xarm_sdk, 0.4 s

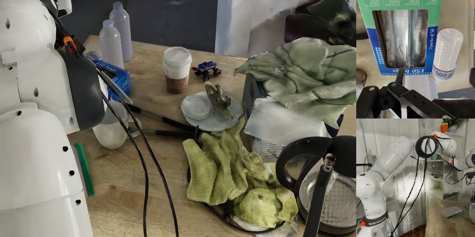R 763 -318 168, 15 -35 -93, 92 39 0, 88. Camera -208 -14 873, 59 -41 -70, -57 -82 0
arm.set_servo_cartesian([762.6, -318.2, 168.4, -179.9, 22.1, 113.1])
arm.set_gripper_position(847)

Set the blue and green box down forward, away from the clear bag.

arm.set_servo_cartesian([764.1, -319.4, 169.3, -180.2, 22.0, 113.2])
arm.set_gripper_position(850)
